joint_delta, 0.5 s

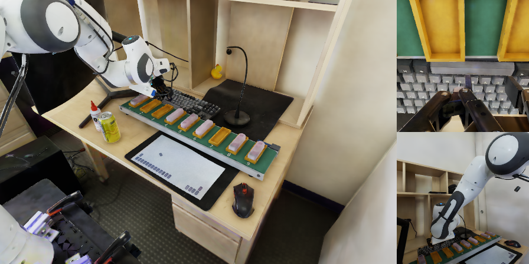R joints 23 51 -7 -88 -11 162 30, 765 219 63, 41 -2 -91, 4 100 -1, 46. Camera 86 -468 632, 62 45 -64, 58 -81 -1

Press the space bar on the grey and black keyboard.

R494546503541504511502501
